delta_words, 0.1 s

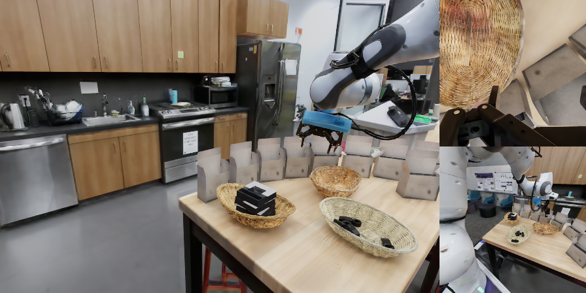R 351 278 836, -1 96 28, -90 -13 42, 88. Camera 423, 0 31 95, 100 -1 0

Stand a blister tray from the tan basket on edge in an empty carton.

R left 53 up 1 near 43 tipnear 15 cw 5 tipleft 11 close 1
